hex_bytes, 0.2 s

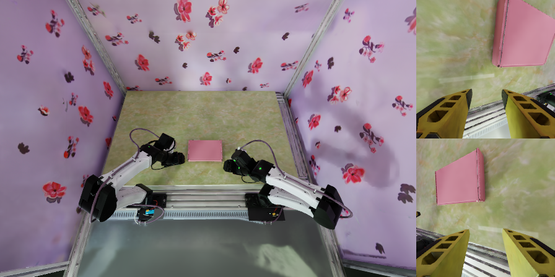R 126 870 326, -37 84 40, 91 41 -1, 50. L -155 875 353, 38 91 17, 92 -39 5, 49. Camera 951, 1 87 50, 100 -1 0

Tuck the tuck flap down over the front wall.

80080080080080080075F80B805805800800800778
